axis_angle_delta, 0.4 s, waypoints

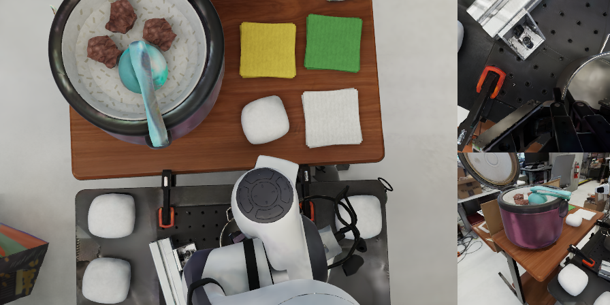R 255 -42 43, -20 -10 -98, -49 87 1, 4. Camera 328 50 1003, 7 -2 -100, 0 -100 2

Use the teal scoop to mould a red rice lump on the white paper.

position: 0.8 0.0 -0.3; rotation: 0.31 -0.95 0.05 0.8; gripper: 4.4
